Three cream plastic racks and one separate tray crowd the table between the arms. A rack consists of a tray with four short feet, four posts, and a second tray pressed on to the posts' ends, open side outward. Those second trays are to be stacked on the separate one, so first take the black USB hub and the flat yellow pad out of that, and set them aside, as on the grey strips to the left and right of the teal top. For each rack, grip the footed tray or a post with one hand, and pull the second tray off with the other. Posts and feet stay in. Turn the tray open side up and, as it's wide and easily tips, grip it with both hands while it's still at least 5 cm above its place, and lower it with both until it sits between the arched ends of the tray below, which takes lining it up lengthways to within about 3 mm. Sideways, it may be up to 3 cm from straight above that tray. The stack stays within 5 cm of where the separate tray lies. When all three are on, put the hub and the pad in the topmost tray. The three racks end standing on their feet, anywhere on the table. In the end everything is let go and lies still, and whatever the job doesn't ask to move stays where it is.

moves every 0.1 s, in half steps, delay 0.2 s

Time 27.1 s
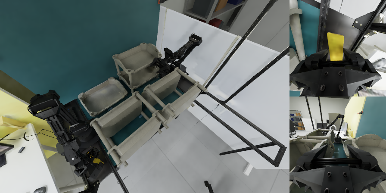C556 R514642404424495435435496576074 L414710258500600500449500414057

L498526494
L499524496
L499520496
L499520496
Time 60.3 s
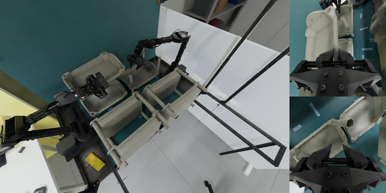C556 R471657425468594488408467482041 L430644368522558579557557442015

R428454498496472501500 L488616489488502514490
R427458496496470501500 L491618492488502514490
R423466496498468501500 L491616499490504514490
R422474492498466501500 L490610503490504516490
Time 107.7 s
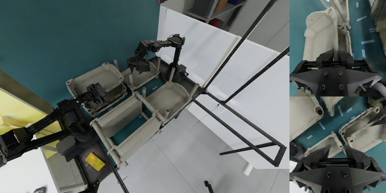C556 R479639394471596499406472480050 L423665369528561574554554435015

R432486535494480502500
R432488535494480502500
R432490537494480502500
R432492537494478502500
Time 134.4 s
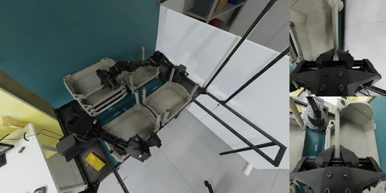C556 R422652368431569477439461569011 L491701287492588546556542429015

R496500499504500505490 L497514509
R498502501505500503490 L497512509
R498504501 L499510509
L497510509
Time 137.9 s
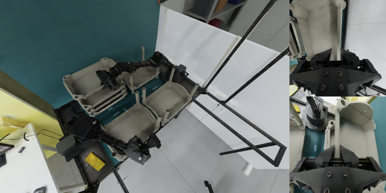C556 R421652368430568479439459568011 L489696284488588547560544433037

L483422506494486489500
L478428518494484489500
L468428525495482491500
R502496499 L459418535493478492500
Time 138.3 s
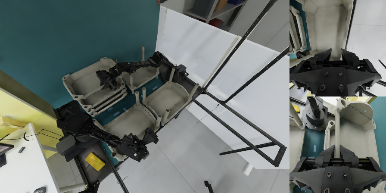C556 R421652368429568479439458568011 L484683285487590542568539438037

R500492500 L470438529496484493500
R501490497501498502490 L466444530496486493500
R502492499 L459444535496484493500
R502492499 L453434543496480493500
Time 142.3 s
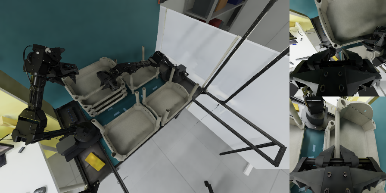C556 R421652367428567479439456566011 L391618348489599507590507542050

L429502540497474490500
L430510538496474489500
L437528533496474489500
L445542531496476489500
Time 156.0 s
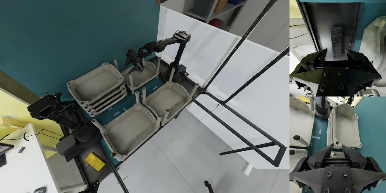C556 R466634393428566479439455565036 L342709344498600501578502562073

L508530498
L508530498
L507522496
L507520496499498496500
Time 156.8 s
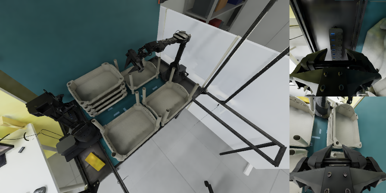C556 R466634393428566479439455565036 L342715345498600501578501563073

L506512494497500499494
L506510494497500499494
L506508494
L506508494
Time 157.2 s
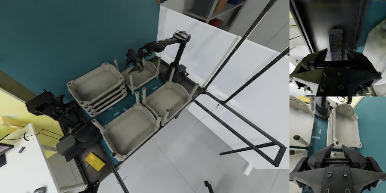C556 R466634393428566479439455565036 L342717345498600501577501563068

L506508494
L505506496
L503502497499500498460
L501502497499500498460
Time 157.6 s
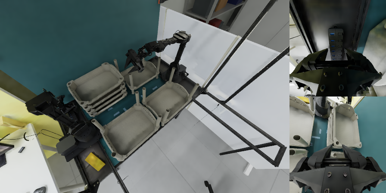C556 R466634393428566479439455565036 L342717344498600500577501563068

L499500498500500500460
L500500500500500500460
L499500498500500500460
L499500498500500500460
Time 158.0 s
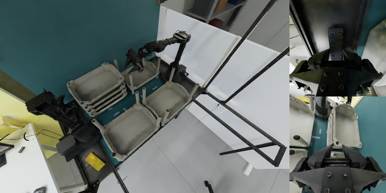C556 R466634393428566479439455565036 L343718344499600500577501563046

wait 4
L500460500
L500420500
L493380504502498499490
L487362511502498499490
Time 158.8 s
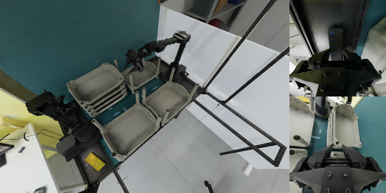C556 R466634393428566479439455565036 L344715343500600499578501563046

L487352511504498499490
L491350511
L496350512504498499490
L501350515
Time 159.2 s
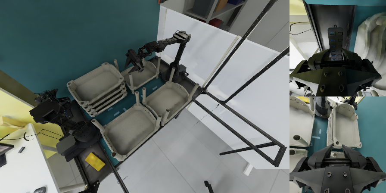C556 R466634393428566479439455565036 L343693344503600499577499563046

L511352522504496501490
L522352529
L538356538
L548362543
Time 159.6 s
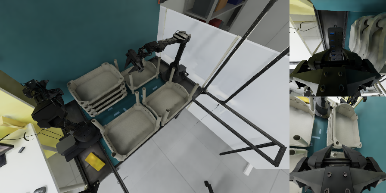C556 R466634393428566479439455565036 L345669346504600499576497565046

L561378552506502500490
L569392557506500500490
L570424559
L565448558
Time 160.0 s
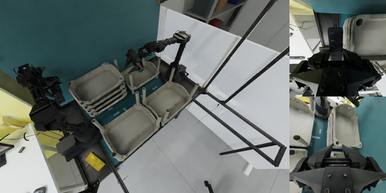C556 R466634393428566479439455565036 L355646354505600500576497565046

L562470555
L562480555
L565490557
L565494557506500500490
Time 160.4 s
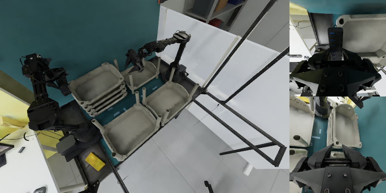C556 R466634393428566479439455565036 L365641362505600500576497565046

L565500557506500500490
L563504557
L565506557
L565508557506500500490
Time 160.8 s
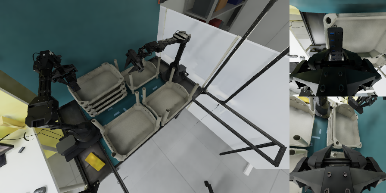C556 R466634393428566479439455565036 L376643370505600500576497565046

L565508557507500502490
L564512555507498502490
L566514552507498502490
L564516553506498500490
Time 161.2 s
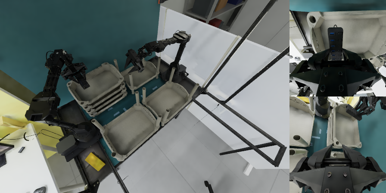C556 R466634393428566479439455565036 L388646379505600500576497565046

L563518551506500500490
L562522549507498502490
L562528547505498503490
L560532548505498503490
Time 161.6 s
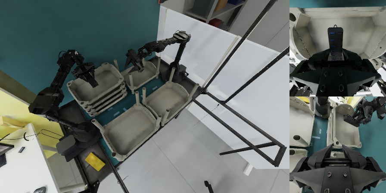C556 R466634393428566479439455565036 L399652387504600500575497566046

L537514534506500500490
L528516529507500502490
L523520526507498502490
L525526524505498503490
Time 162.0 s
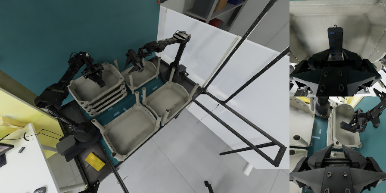C556 R466634393428566479439455565036 L407659393503600500575498566046

L517516513
L509514508
L501514504
L501518504
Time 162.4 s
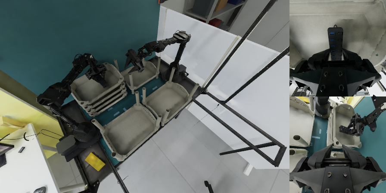C556 R466634393428566479439455565036 L410664396502600501575498566046

L501514504
L501510504
L501508502
L501510504
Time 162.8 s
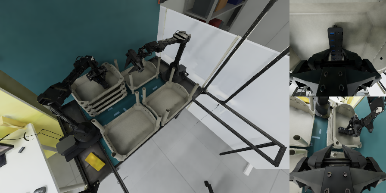C556 R466634393428566479439455565036 L410668396502600501575498566046

L501510504
L501504504
hold
hold
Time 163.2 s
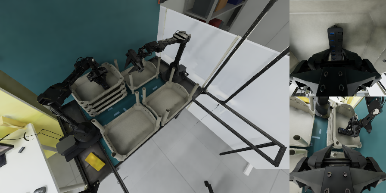C556 R466634393428566479439455565036 L410670396502600502575497566046

hold
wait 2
L501500502502498499529
L501500502502498499529
L501500502502498499525
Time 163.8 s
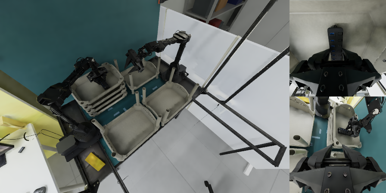C556 R466634393428566479439455565036 L410670396502600502575497566049

L501494502502498499506
L501494502
L501494502
L501494502
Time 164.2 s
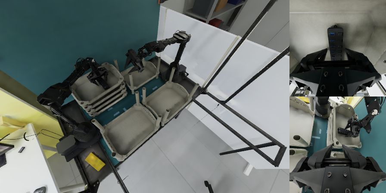C556 R466634393428566479439455565036 L410671396502600502574497567073

L501466502
L501440502
L507424489503514501500
L513420475505526503500
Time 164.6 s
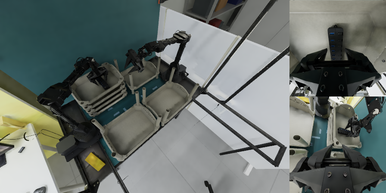C556 R466634393428566479439455565036 L410669396502600502574497567073

L524430456506538504500
L530440444506544504500
L536456436504546505500
L536468429501544504500
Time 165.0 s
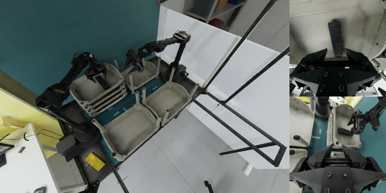C556 R466634393428566479439455565036 L413658391501600502583498555073

L536482425501542504500
L536486425501540504500
L534492424499540504500
L534496424499540504500
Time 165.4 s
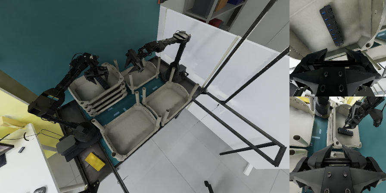C556 R466634393428566479439455565036 L420651378500600504596499529073

L532500424497538505500
L532502424497538505500
L532506424499538504500
L532508424499538504500
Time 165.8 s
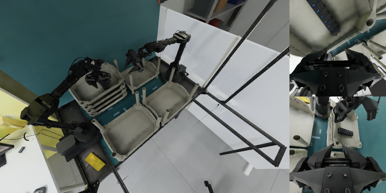C556 R466634393428566479439455565036 L425650366499600504600501510073

L531508422499538504500
L530510425497536505500
L528512424497538505500
L528514424497538505500
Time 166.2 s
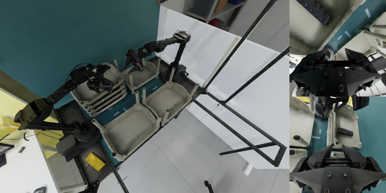C556 R466634393428566479439455565036 L432651351498600505599503485073

L525514422499538504500
L525514422499538504500
L523516423497536505500
L523518423497536505500
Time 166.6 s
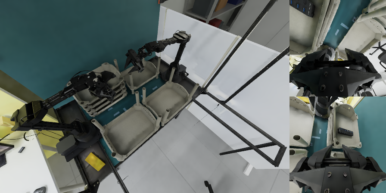C556 R466634393428566479439455565036 L436652340498600505594504466073

L521518424499536504500
L521520422499536503500
L519520422499536503500
L517522423499536503500
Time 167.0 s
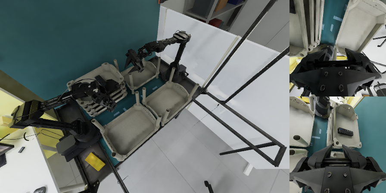C556 R466634393428566479439455565036 L441654326498600505584504446073

L514524422499536504500
L512524420499536504500
L507526420499538504500
L505528420499538503500
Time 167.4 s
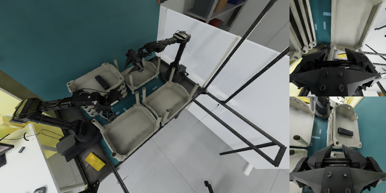C556 R466634393428566479439455565036 L443656313499600505570505429073

L497532421499538503500
L493532422499536504500
L483534423499536504500
L478538427499536503500
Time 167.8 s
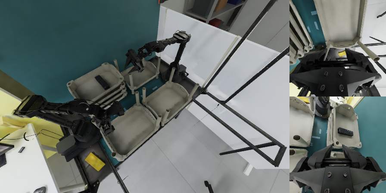C556 R466634393428566479439455565036 L444660299500600505552504415073

L471542432499536503500
L466542433499536503500
L459544438499536503500
L455546441501536502500
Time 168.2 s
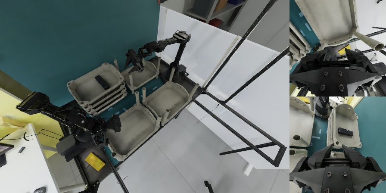C556 R466634393428566479439455565036 L440666287500600504532504405073

L455548445501536502500
L453550448499536503500
L453552452499536503500
L451556453499536503500
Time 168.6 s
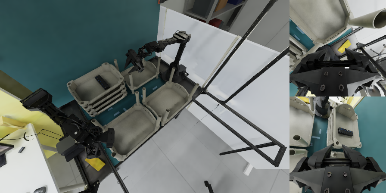C556 R466634393428566479439455565036 L433673276501600503510503401073

L452558457501536502500
L452562457501536502500
L455566460501536504500
L457570464501536504500
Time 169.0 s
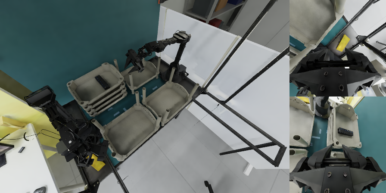C556 R466634393428566479439455565036 L425681268502600501489501401073

L460574469501536504500
L463576472501538504500
L475552483501524504500
L480550490503522501500
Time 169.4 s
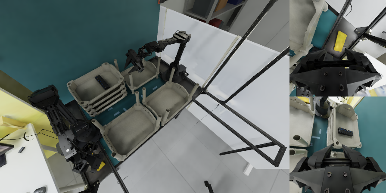C556 R466634393428566479439455565036 L418692262502600499468500405073

L483552493503522501500
L480556492503524503500
L487540498503516503500
L492534501503508501500
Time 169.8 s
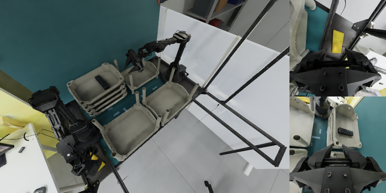C556 R466634393428566479439455565036 L415700259502600499456499410073

L495534504
L496534506
L496530508
L496528506
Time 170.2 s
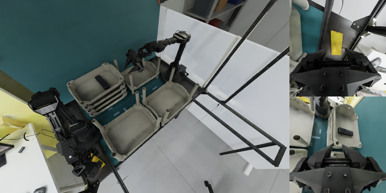C556 R466634393428566479439455565036 L415705258502600498452499412073

L496526506
L494526506
L494524506
L494520508
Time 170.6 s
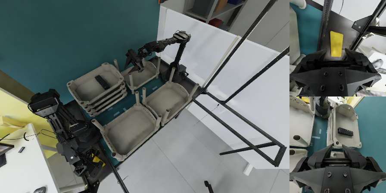C556 R466634393428566479439455565036 L415708258502600498452499412073

L494514508
L494510508
L494510508
L496510508
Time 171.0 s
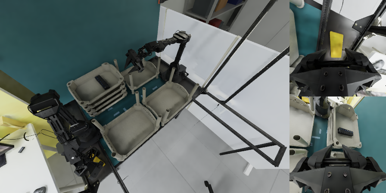C556 R466634393428566479439455565036 L415710258502600498452499412073

L494510508
L497506505
L497504503
hold
hold
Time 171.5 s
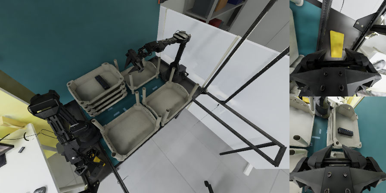C556 R466634393428566479439455565036 L414711258501600499452500412073

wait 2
L498510501
L496520501501502502500
L496518501
L494516502
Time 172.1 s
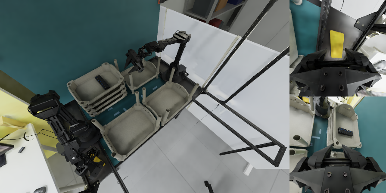C556 R466634393428566479439455565036 L414712259501600500451500413073

L496516499500502500500
L496518499
L496512499
L496512501500502500500
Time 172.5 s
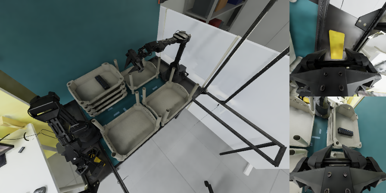C556 R466634393428566479439455565036 L413715259500600500450500413073

L496514501
L496516501
L498512501
L498506501500502500496
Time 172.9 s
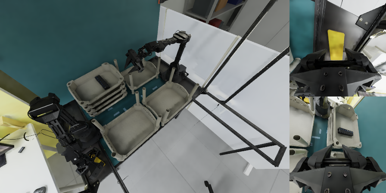C556 R466634393428566479439455565036 L413717259500600500449500414073

hold
hold
hold
hold
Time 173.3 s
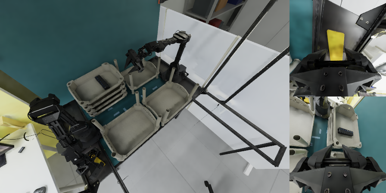C556 R466634393428566479439455565036 L412718259500600500449500414070

hold
L500500500500500500460
L500500500500500500460
L500500500500500500460
L500500500500500500460
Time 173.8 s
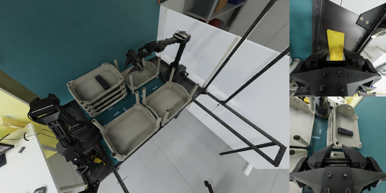C556 R466634393428566479439455565036 L412718259500600500449500414057

L500500500500500500460
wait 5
L504462501
L508424504499502498490
L527390510497506497490
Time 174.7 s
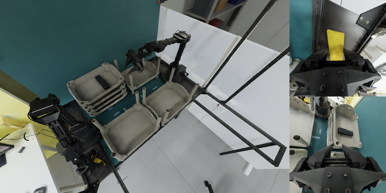C556 R466634393428566479439455565036 L412717260500600501448501415057

L543376515494508496490
L559376531494508494490
L564380540494506494490
L569388551496506493490
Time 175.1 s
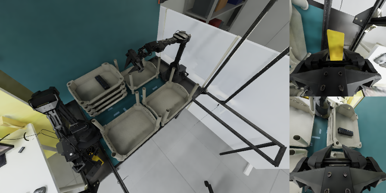C556 R466634393428566479439455565036 L415701262501600500443501418057

L576394557498506492490
L574410558498504492490
L572424559498502492490
L568438553498500492490
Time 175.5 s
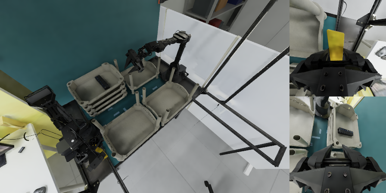C556 R466634393428566479439455565036 L426684272503600498437501422057

L562446549498500494490
L560452550498500494490
L559456550499500496490
L559458552499500496490
